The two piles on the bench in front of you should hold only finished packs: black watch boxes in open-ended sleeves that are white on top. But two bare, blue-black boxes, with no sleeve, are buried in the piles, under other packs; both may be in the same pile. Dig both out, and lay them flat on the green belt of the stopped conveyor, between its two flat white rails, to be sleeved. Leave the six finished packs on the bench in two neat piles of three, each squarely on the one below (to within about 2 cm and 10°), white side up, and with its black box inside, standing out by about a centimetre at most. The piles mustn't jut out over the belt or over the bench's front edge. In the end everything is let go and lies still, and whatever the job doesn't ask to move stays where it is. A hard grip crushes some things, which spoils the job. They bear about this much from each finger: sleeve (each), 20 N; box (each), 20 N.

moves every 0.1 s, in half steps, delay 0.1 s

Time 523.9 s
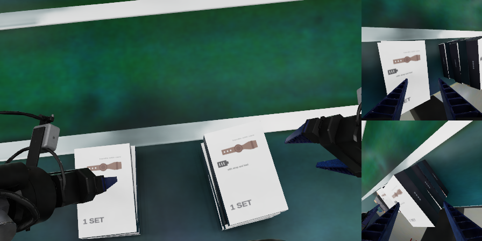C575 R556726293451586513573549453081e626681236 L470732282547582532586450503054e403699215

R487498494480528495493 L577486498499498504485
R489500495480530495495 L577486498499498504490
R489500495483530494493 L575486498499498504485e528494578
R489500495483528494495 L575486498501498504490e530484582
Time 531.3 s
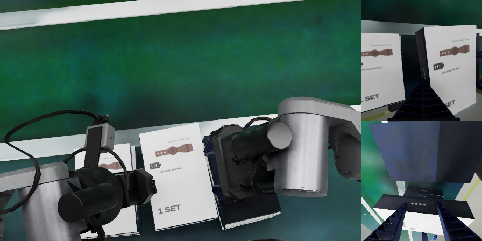C575 R513729285471595508517513402057e599683270 L485729280536588530592461506000e398671241

R443498491 L464496499e472486452
R445502489499502504500 L466500498502504496500e476488451
R431508487 L452504498503506494500
R445504489e461492519 L464504499
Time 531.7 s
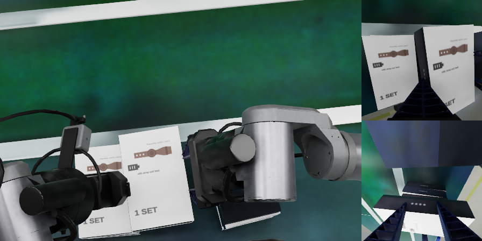C575 R501730284471595509515514402057e588684276 L472730279537588529592461503000e391665229

R445506491499502504500e461490517 L466504500501502496500
R431510489 L452506500502506496500
R443504489499502504500 L464506499
R445506491 L466508500500502498500
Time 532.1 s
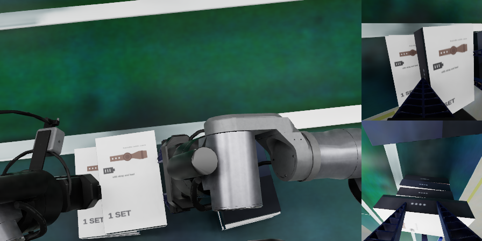C575 R491733282471595510512514402057e578684279 L462733278537588528592461501000e387656219

R433512489499502504500 L452510498501506496500
R445506489 L466508500
R461514493499502504500 L480518501
R463530493e476506499 L484528502
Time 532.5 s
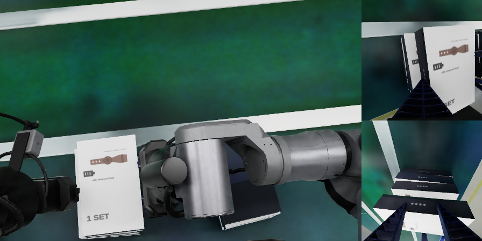C575 R483735281471595511510514402057e570685279 L454735278538588527592460499000e386652215

R469530490e486508496 L490530499
R480522495 L502524500
R486514496 L508514501
R489510495 L510508499
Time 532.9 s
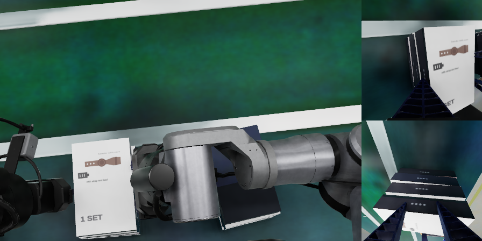C575 R480741281472595511510514401057e568687279 L451741278538588527592460500000e386653214

R489502495 L512502502
R491498495 L512498502
R495498495 L506500501
R501498496 L500502500
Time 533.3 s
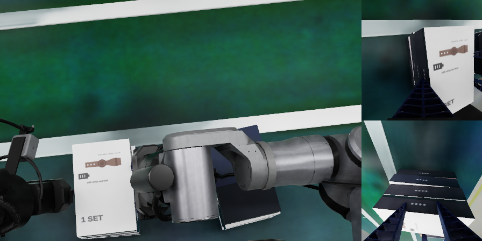C575 R480743281472595511510514401057e568687278 L451742278539588528592460499000e386654214

R508498497 L490500499
R516498498 L482500498
R514490500 L486490500
R504482499 L494480501
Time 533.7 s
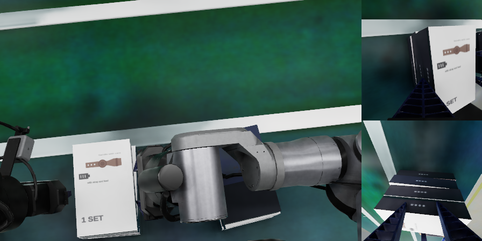C575 R482742280470595510510514401057e571687278 L448742278540588527591459500000e386650212

R502462502 L498462502
R503448504 L498448500
R501454506 L500456502
R502470502 L502470502
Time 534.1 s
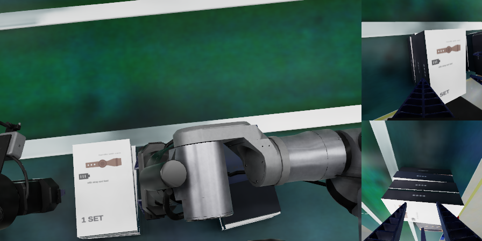C575 R482735280470595510510514401057e571684280 L448735277540588527591459500000e387644211

R502486502 L502486500
R500494502 L502494502
hold
hold
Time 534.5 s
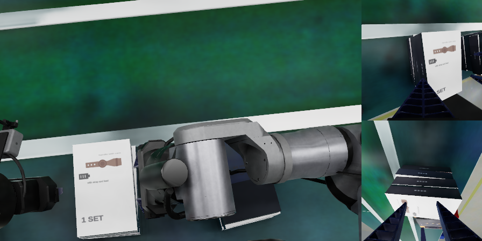C575 R482732280470595510510514401057e571683280 L448732278540587528591459499000e387642211

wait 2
R514500504 L516498502
R528500506 L528498502
R550500506500498500500 L550498502502500500500
R564500506498494500500 L566500504504498501500
R556502507 L563500500
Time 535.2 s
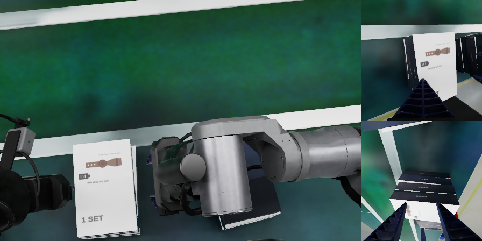C575 R490732282470595510512514402057e578682279 L454732279539587529591460500000e387648214

R556502507500498500505 L561500500500498500500
R564502506500496500505 L566502502
R561502508 L568500501502500498500
R561502508498496500500 L566500502502498500500
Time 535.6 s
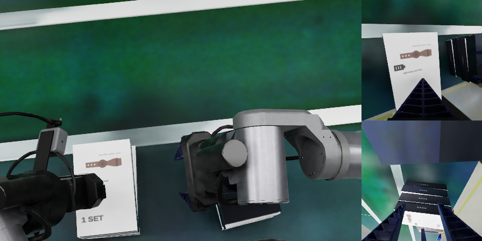C575 R505732284471595509514514402062e593680275 L469732280538587531591459502000e389663224

R568502507 L568502501502496500500
R563502508500498500500 L566500500
R561502508500496500505 L566502500500500500500
R565502508500496500505 L570502503502498500500e556562564
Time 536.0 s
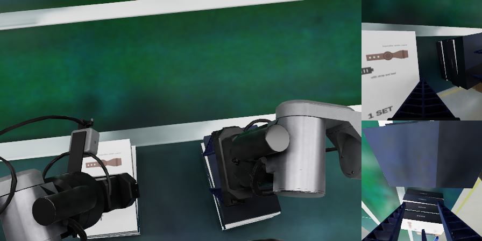C575 R516732286471595508517513402063e604677269 L481732280537587533591459504000e395674234

R563502508500498498500 L564502502502498500500e557556556
R563504508498498498500 L564504500500496500500
R567504509498496500500 L568504505
R565506510 L564504502502498500500
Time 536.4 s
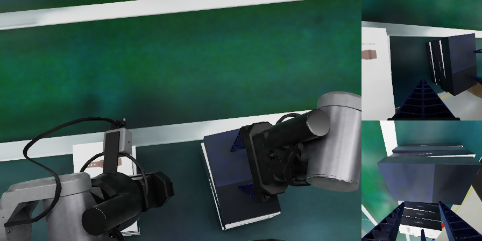C575 R532732288471596506521513403066e615672261 L497733281536586535591459506000e408685247

R555506509500500500505 L552504505
R546506506500498500505 L544506500500498502500
R538504505e517494476 L536506503
R530504506e512498481 L528504502
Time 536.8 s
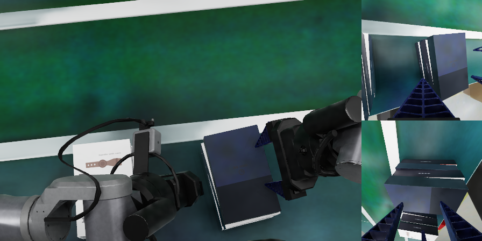C575 R541733289471596506523513403070e621668255 L506733281535586536591459508000e418688254

R526504503498500498500 L522504503500498500500
R520502503 L518504502
R516502502 L514504500
R516504502 L512504502e510490513
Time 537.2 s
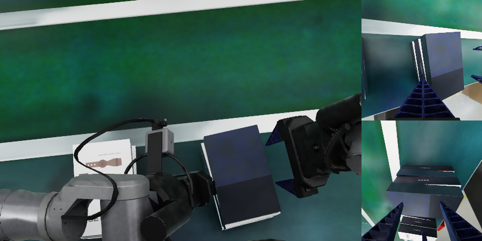C575 R546733290472596505523512404070e623666252 L511733282535586537591459508000e423689257

R514504502 L512504502502498502500e510486515
R514504502 L510504501
R514502502500498500500 L512504500
R508502501 L506504501
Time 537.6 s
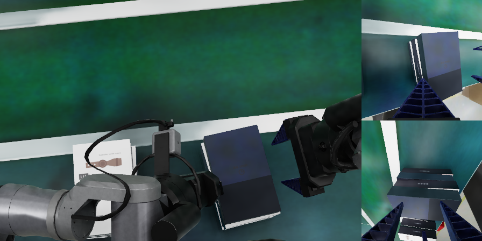C575 R548734290472596505524512404070e624665250 L513734282535586537591460509000e425688259

hold
hold
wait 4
R500512500 L500510500
R498522500 L498520502
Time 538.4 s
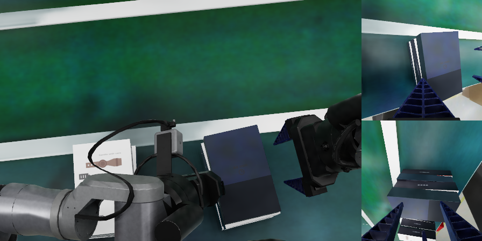C575 R549734291472596505524512404070e625666250 L513734282534586538591460509000e426689259

R493538495 L502538500
R489550495498502502500 L506552503
R485540492 L512542500
R483526492 L516526500
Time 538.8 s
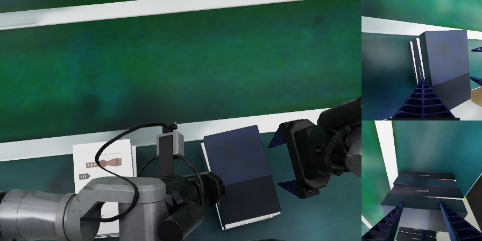C575 R547743290472596505523512403070e623670250 L514743283534586538591460509000e427692257

R480510495 L522508503
R478500495 L522502503
R482494496 L516496504
R481494493 L516494504
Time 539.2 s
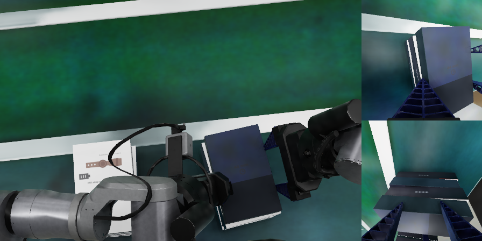C575 R545744290473596505522512403071e622673251 L517744283533587537592461509000e430693258

R479494493 L514492502
R479494491 L512492502
R479492491 L512492500
R479492491 L512490500
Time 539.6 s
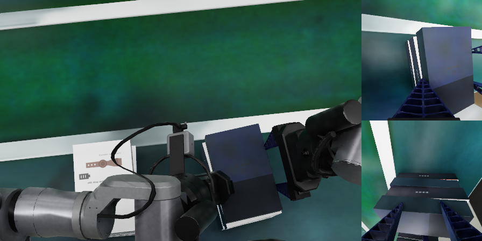C575 R545744290475597506522512403071e621673252 L517744284532587537592462510000e431693258

R479490491 L512488502
R479486491 L512484502
R479480491 L514478502501502494500
R481474492 L514472502503502494500
R481468493 L512466504503502494500
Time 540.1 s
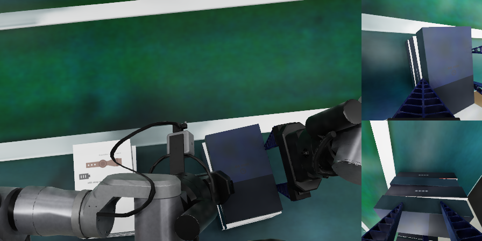C575 R545743290475597505522511403071e622673252 L517743283532587537592462510000e431692259

R481464493 L514462502503502494500
R480474495 L514470504
R481486493 L514482502
R481490492 L514488500
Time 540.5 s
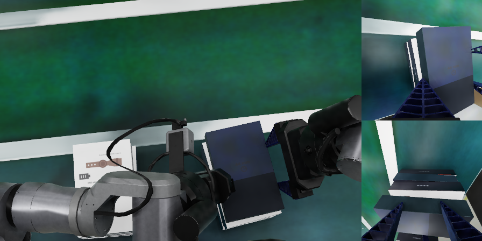C575 R545739290474596506522512403071e622671253 L517739284532587537592462509000e431691260

R481490492 L514490502
R481490492 L514490502
R481492492 L514490502
R481492492 L514490502
R481492492 L514490502
R481492492 L514490502
R481492492 L514490502
R481492492 L514490502
R481492492 L514490502
R481492492 L514490502
R480486497 L513484508
R479480503 L513478512
R479478523501500506500 L512474534502504496500
R475478539503500506500 L508476551502504496500
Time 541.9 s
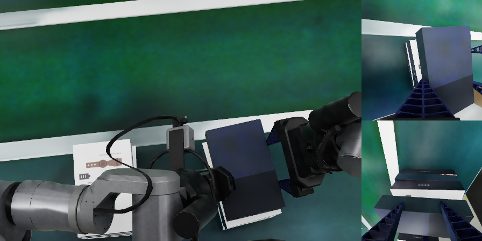C575 R545738291475597506522511403071e621670254 L517738285532587537592462509000e431690260

R475482555503502506500 L507482568505504495500
R474488561501502506500 L507488573505504495500
R475492539 L508488549503502494500
R475492539501500506500 L510486550503502494500
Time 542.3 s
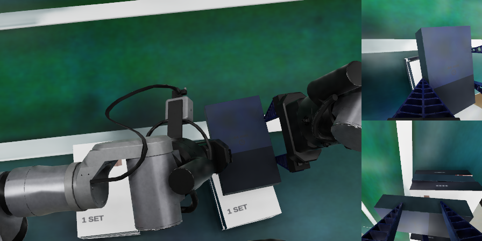C575 R544736303474596508520513403071e617672259 L516736297533587537592462506000e430686262

R475492551503500506500 L510488564505506495500
R475490539503502506500 L510488552505502495500
R475492539 L510488550502502496500
R475494553501500504500 L510488562502506496500
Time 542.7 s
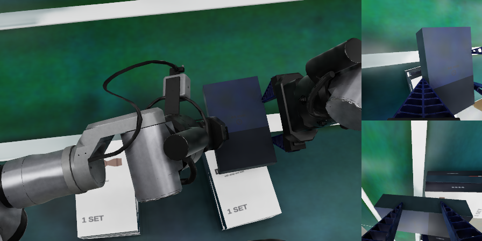C575 R543736313474596510518515403071e613673263 L515737308533587537593463503000e431684263

R477490539 L512486550505502495500e512502504
R475492537501500506500 L512488548505502495500e514504504
R475494551501500506500 L510492560503506494500
R475490539 L510488548503504494500
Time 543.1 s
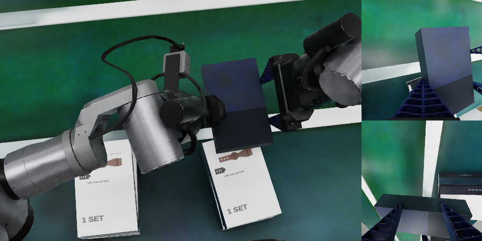C575 R542736323474596512516516403071e608674267 L514736318534586538593463501000e433683265

R477492541501502504500 L512488548503502494500
R477494555 L514490560503506494500
R477490541 L512490546503504494500
R477502537503502504500e468512516 L513500544503502494500
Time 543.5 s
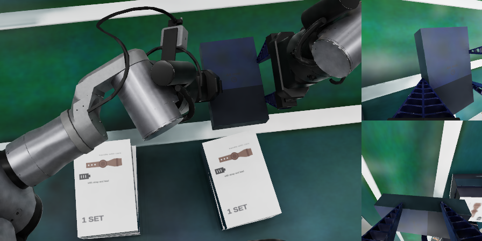C575 R541736333474596513514517402071e601675272 L513736330535585539593463498000e436681267

R476518547e457518519 L513514554502504496500
R476510531501500506500 L511508538
R477522523 L513522526502502496500
R479544525501500504500 L517544526503506494500
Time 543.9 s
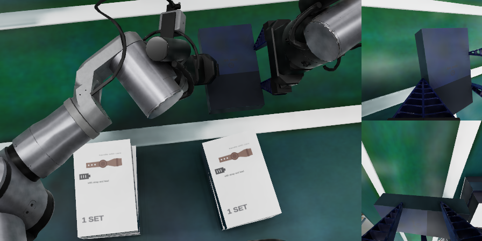C575 R541741342474595516512519403071e595677275 L512741339535585540593463496000e441681268

R478534515 L514536518
R478534515 L516534516
R477548523 L517546524502502496500
R478536513 L516536514
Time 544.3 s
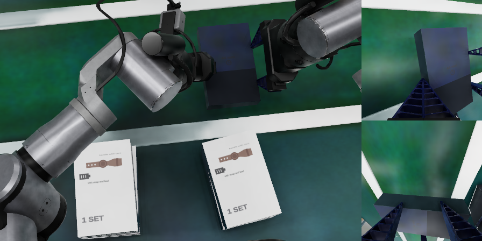C575 R540750346474595516511520403071e590680276 L512750343536584539593463495000e445684268

R478534513501500504500 L516534514
R477548521 L515548522503504494500
R476536511 L514536514
R479528507 L517526508
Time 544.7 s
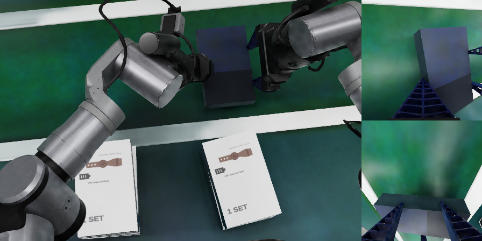C575 R540760349474595517510520403071e584683278 L512760347536584539593463494000e452686267

R479534509 L519532508
R479532503 L518532504
R480520501 L518518502
R480508501 L518506502
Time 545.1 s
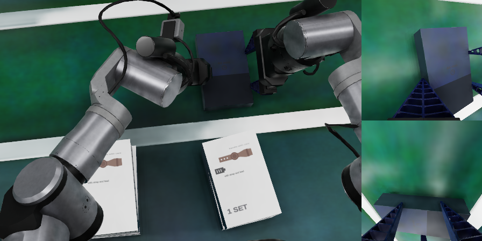C575 R540768350474595517511520403071e578684278 L512768348537584540593463494000e458687267

R480504501 L518502500
R480498501 L520498501
R480494499 L520494501
R488496500 L510496499
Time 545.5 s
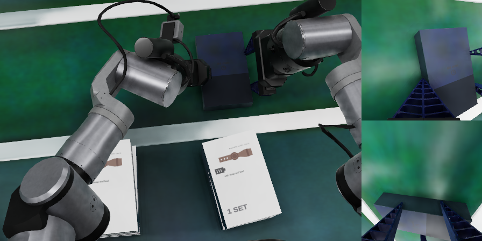C575 R540770350474595517511520403071e577685279 L511770348537584540593463494000e460688266

R498498502 L501500496
R510498503 L490498497
R520498505 L480498497
R516488504 L482490498
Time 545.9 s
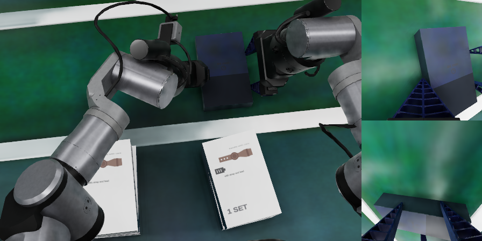C575 R541770350472595517511521403071e577684279 L510770348538583540592461493000e457689266

R506478503 L494482497
R500462500 L500464500
R504452501 L498452500
R504458502 L498458502e473478509
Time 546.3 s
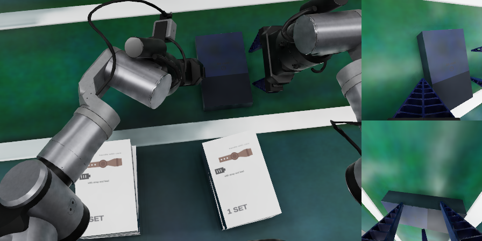C575 R543765351472595517510520403071e581683278 L508765347538583539592461494000e452688266

R500470502 L502470502e481480508
R498484502 L498486502
R498492502 L500494500
R498496502
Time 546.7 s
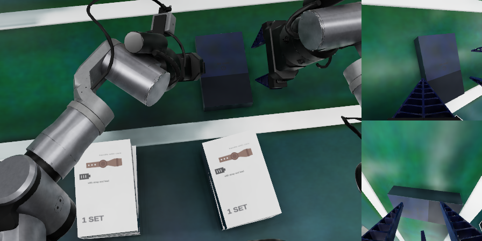C575 R543760351472595517511521403071e583682278 L508760348539583540592461493000e448685267

R498496502
R498496502
R498496502
hold
hold
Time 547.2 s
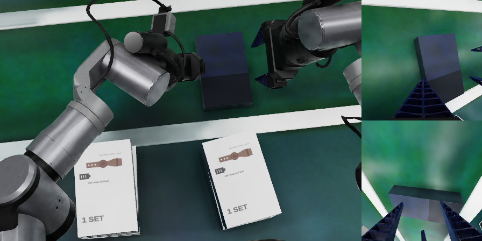C575 R543760351472595517511521403071e584682278 L508760348539583540592461493000e447685267

hold
R501492492 L501494490
R502486482 L502486482
R505480460498498500500 L505476460498498500500
R505474444498494500500 L507470442496496499500
R503480458500494500500 L508478455
